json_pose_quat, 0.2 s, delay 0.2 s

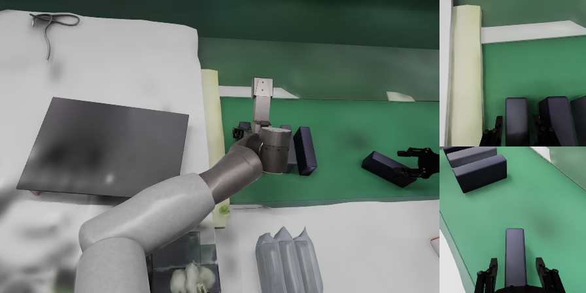R 473 -437 41, 41 62 -67, 84 -55 0, 56. L 586 0 29, 67 -8 -74, -9 -100 3, 42. Camera 149 197 682, 50 -15 -85, -8 -99 13
{"right": {"position": [0.473, -0.437, 0.041], "rotation": [0.193, -0.803, -0.434, -0.359], "gripper": 0.056}, "left": {"position": [0.586, 0.000, 0.029], "rotation": [0.028, 0.932, -0.038, 0.358], "gripper": 0.042}}

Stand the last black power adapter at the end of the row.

{"right": {"position": [0.472, -0.437, 0.013], "rotation": [0.195, -0.802, -0.435, -0.359]}, "left": {"position": [0.577, 0.007, 0.081], "rotation": [0.152, 0.922, -0.004, 0.355]}}
